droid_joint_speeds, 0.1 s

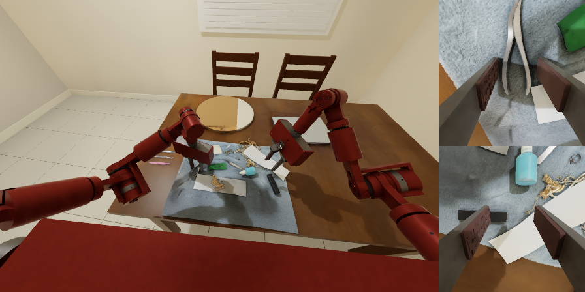R joints 162 -86 -115 -60 49 123 -75, 490 -178 98, -8 24 -97, 95 32 0, 48. L joints -132 -103 142 -78 -28 113 -41, 485 144 25, 0 1 -100, -32 -95 -1, 42. Torso joints 588. Base. Head 6 49. Camera 112 5 616, 66 6 -75, 9 -100 0

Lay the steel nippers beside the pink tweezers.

[0.00, 0.00, 0.00, 0.00, 0.00, 0.00, 0.00, 0.49, -0.09, 0.11, 0.17, 0.01, -0.22, -0.12, -0.09, 0.55, 0.000, 0.000, 0.000, 0.00, 0.00, 0.00]
